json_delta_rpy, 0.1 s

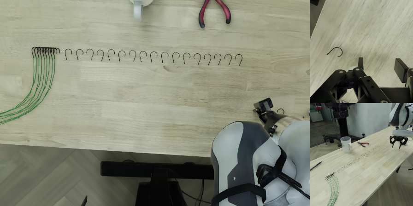R 495 -272 33, -1 -1 -100, 91 42 -1, 54. Camera 645 -10 751, -15 2 -99, 1 -100 -2

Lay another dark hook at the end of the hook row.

{"arm": {"position": {"x": -10.0, "y": -3.8, "z": -0.4}, "rotation": {"roll": 0.0, "pitch": 0.0, "yaw": 1.3}}}
